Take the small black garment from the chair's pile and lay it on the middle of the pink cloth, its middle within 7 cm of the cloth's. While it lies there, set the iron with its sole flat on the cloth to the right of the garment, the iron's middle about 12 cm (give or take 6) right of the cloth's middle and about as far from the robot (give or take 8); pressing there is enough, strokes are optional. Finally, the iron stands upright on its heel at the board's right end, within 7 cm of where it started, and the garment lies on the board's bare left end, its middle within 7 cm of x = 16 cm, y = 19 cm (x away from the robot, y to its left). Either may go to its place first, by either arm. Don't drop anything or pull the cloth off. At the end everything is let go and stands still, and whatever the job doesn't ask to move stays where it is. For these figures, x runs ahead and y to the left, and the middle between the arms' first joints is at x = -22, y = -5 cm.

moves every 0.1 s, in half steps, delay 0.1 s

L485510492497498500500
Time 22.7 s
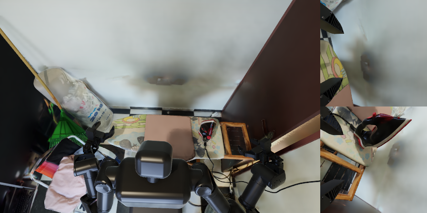C559 R630771346465559573590500543095e597772249 L413771382531527591595499468095e413792258

L472520483493494502500
L443540468485486502500
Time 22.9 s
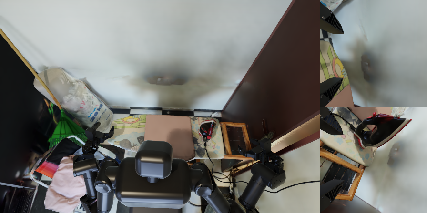C559 R630771346465559573590500543095e597772249 L411772381530528591595499469095e413792257

Re507476477 L424554454480484504500e480464445
R494502500503496500500e503476473 L409562446476480506500e475452435
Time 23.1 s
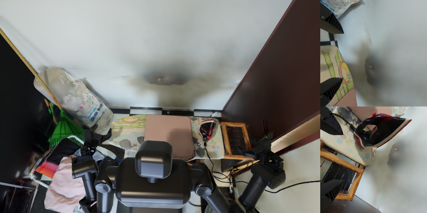C559 R630771346465559573590500544095e597771248 L405776378525534591596498474095e412790253

R493506496503494500500 L402570442472478507500
R475510504513486506492 L404568442473480506500
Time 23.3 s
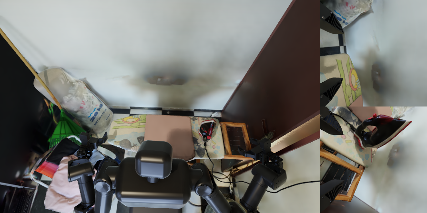C559 R629771346464559572589499545095e597770246 L396782373518542589598498481095e410786247

R461516508519478509492 L406568441475480504500
R454520510522476509486e481512488 L424578441473482503500e487458457
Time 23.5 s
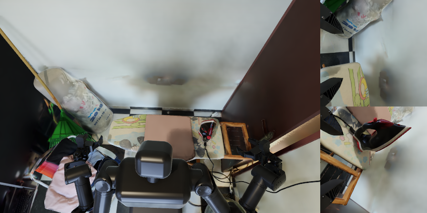C559 R626773346458554573586498551092e596771246 L386789367511550586599499488095e409782243

R451518510523474510490e485506487 L445588441470484503500e485458460
R454524507522474511487 L472602438467486501500
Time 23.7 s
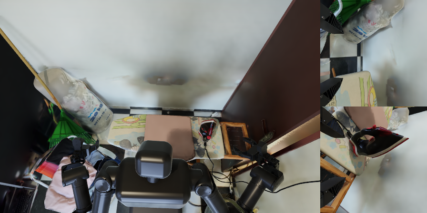C559 R621774347450547572580495559084e594773246 L379797361505558581600499495095e408779240

R454522507523474510491 L492610440466488496500
R452518509525474511487 L503614439464488495500
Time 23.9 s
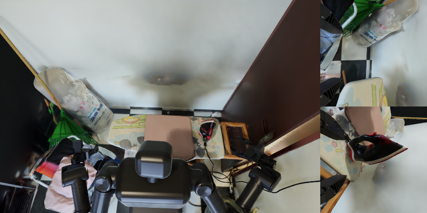C559 R616777347441540570574492567077e592775247 L376807355500567574600499500095e407776237

R451516510525474511491e503502505 L503614439466488496500
R453516511525474511487e510494504 L505614440466490496500e484486497
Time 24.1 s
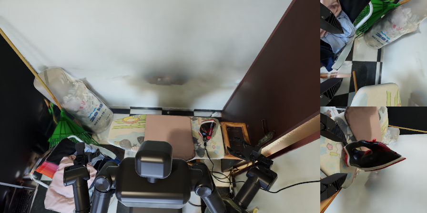C559 R611779348433532567567488573070e591777249 L376819349498576565600499505095e407775236

R456522507522474511491 L503616439464490495500e479492503
R455520508523474513487 L505616437464488495500
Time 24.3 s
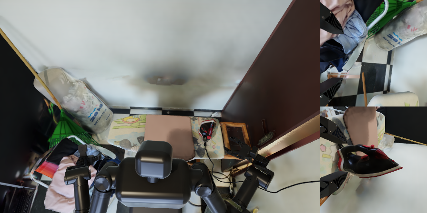C559 R606781349425525561559484579063e592778250 L376831343496583555600498509095e406775236

R455514511525474511491e510506531 L508614440466488496500
R457512513525476511488e517498526 L507606447469490496500e489516525
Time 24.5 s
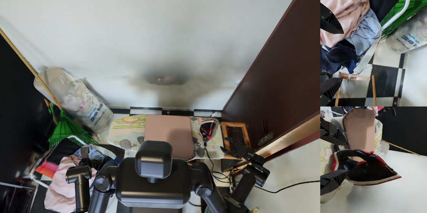C559 R600783349418518555551478583056e592780254 L376843336495590544599499514095e405776238

R461516508520478510491 L505602449470490495500e485516529
R472510507515484510492 L503576460477492496500
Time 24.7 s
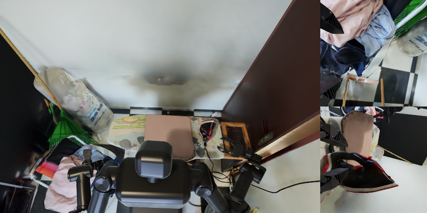C559 R596785350413512547543473586050e593780257 L376853330494594533598500518095e404777240

R482502508512490508495 L506552476484496497500
R493496505507498507500e517486499 L502524491493498499500
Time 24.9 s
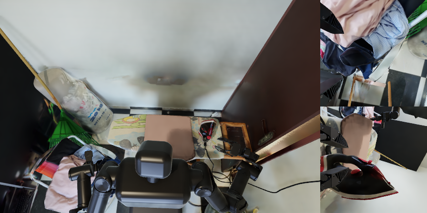C559 R593787350410508542538470587045e593781260 L377860326495596526598500521095e403779242

R502494504503502505500e518480489 L501508496
R506500500
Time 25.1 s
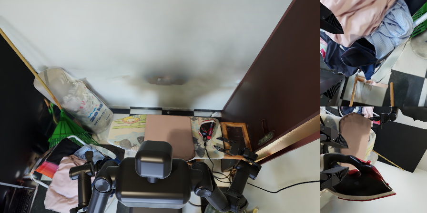C559 R592786351409506541537468587044e594781261 L377862326495597524598500521095e403780243

R504496501
R504494501
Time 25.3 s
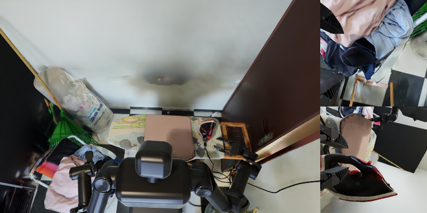C559 R592787351409507541537469588043e595780261 L377862326495597524598500521095e403780243

R504494501
R504494501
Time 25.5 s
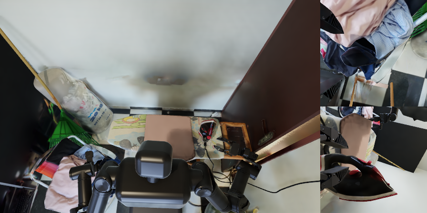C559 R592787351409506541537469587043e595780261 L377862326495597524598500521095e403780243

R503496500
hold
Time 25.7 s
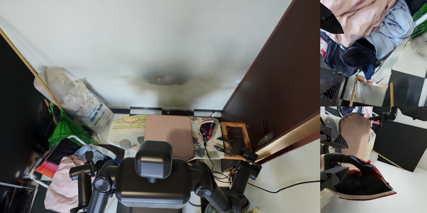C559 R592786351409505541538469587043e595780260 L377862326495597524598500521095e403780243

hold
hold
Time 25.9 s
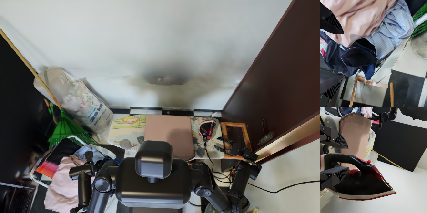C559 R592786351409505542538469587043e595780260 L377862326495597524598500521095e403780244

R493500507500494500500 L501518508496504499500
R487500512500488500500 L502536515490506499500
R473502521500478500500e533482538 L506558532484510497500
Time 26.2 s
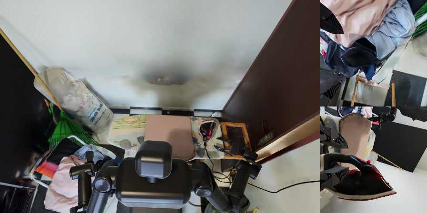C559 R591786351408505539536469588043e596779262 L377865326495598521598500520095e401780246

R465504528500472500500e546470551 L508576542480514496500
R463508523499476499500 L507582541483512498500
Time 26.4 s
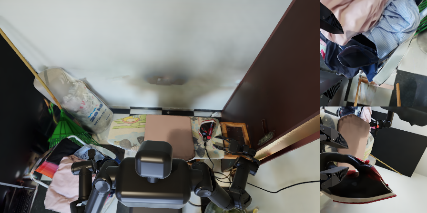C559 R589786354405505532528468590043e599778266 L377872329497599515599501516095e398783253

R464508519499482501500 L508582534486510498500
R467504513499490501500 L506582521491506498500e472504558
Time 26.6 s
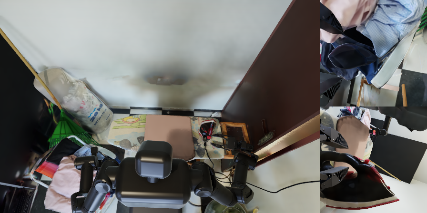C559 R585787356403505524521469593043e602776270 L378880332498600509599501512095e394785261

R468500509e521476500 L501580514e481502542
R468502506e525470493 L499570501
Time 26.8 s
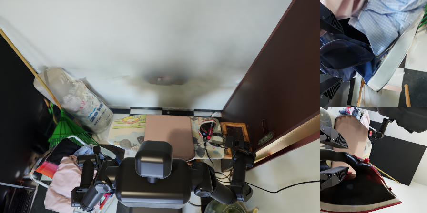C559 R582787358403504522520468593043e603776272 L378889335498600508599501510095e392786267

R467508501 L503558503
R474506499500498500493 L500536506
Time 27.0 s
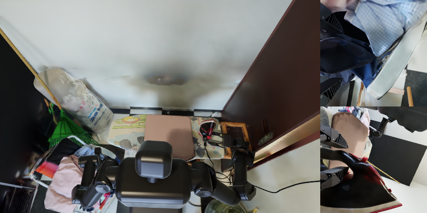C559 R579787358403505522519469593043e605773271 L378896335498600507599501510095e392787270

R484502500500498500493 L502518504
R492502501500498500470e520476502 L502498504501500499479
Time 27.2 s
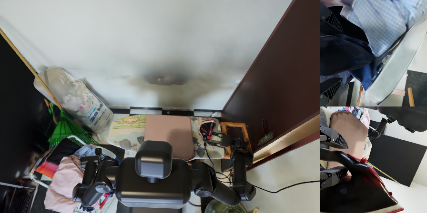C559 R577787359402505521519468593040e605772270 L378899335498600506599501510095e393787271

R494504500500500500473e524470503 L502484504501500499479
R499506499497500500469 L500480503501500499463
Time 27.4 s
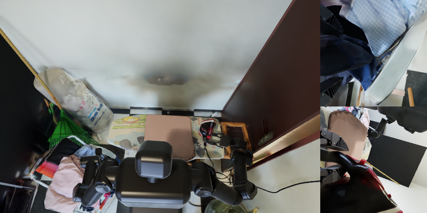C559 R576787359402505521519468593030e607771271 L378899335499600507599501510088e393787271

R499504499497500500472 L499480501500500500472
R497504497499500499472 L501484501500500500460
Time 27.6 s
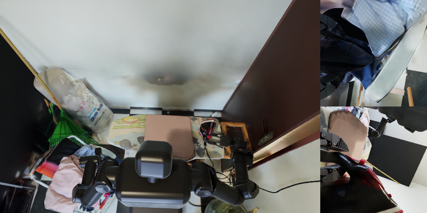C559 R576787359402504522519468593029e608769271 L378897335499600507599500510067e392787270

R497504497499498499472 L500488500500500500469
R499504499e516478506 L497492500500500500460
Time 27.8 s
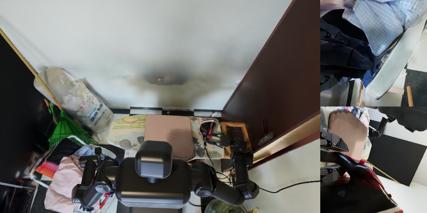C559 R576787359403505522519468593029e608769271 L378895335499600507600500510047e392787270

R499504499e519474506 L500492497500500500466
R499504499 L499478499501496501468
